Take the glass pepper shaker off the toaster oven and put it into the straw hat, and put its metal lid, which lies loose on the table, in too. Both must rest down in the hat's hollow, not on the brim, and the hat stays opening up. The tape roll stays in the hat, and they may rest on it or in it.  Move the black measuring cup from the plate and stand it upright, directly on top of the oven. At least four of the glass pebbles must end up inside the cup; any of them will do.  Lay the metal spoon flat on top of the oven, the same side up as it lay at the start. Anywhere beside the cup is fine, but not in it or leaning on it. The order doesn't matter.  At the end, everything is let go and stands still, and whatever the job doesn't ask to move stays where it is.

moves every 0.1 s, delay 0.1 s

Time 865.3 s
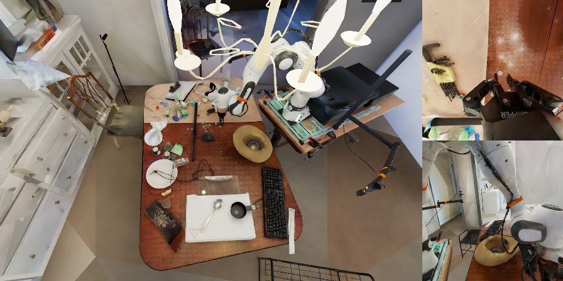C557 R523791478501600500509500400031e596637481

R499518500
R496517500
R494517500
R492516500
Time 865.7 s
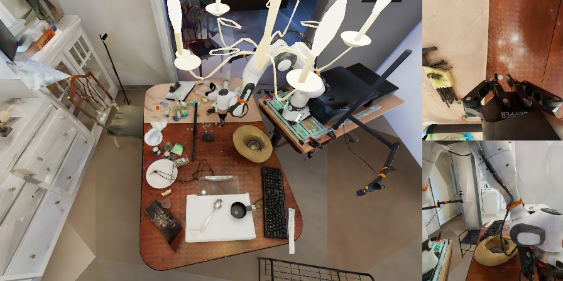C557 R524794478502600500509500400031e595639481

R491517500
R491516500
R491514500
R491511500
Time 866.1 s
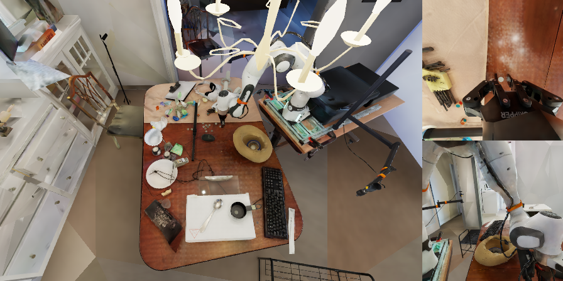C557 R525797478502600500509500400031e594641481

R491508500
R491507500
R491506499
R493506500
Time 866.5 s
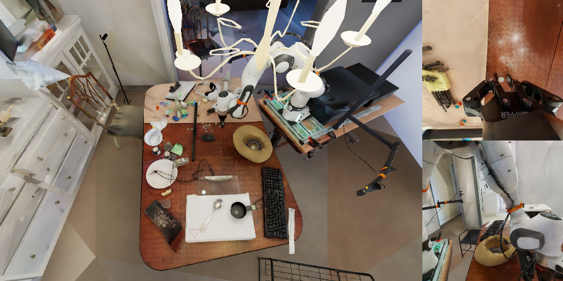C557 R524798478502600500509500400031e593642481

R495505500
R497503500
hold
hold
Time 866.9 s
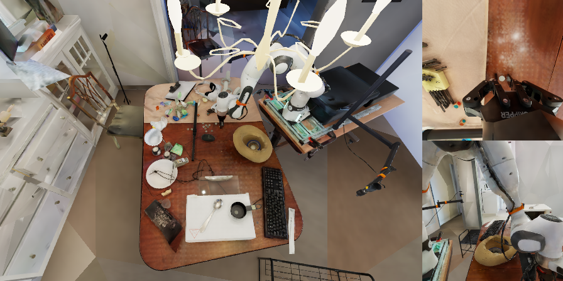C557 R522799478500600500509500400031e592643481

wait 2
R501499500
R502499500
R502499500
R502499500
R502499500
R502499500
R502499500500500500469
R502499500500500500469
